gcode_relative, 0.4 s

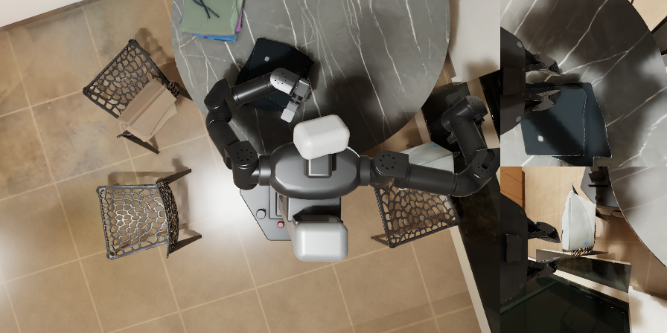R 118 -659 118, -34 -21 -92, 40 -91 6, 37. L 322 12 73, 8 -4 -100, 45 89 0, 37. Camera 37 180 2004, -2 2 -100, 0 -100 -2

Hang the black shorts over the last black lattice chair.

T1 G91 G1 X0.0 Y0.0 Z0.0 A0.0 B0.0 C0.0 S37.6
T2 G91 G1 X0.1 Y-0.4 Z-7.0 A-0.1 B0.1 C0.0 S37.4
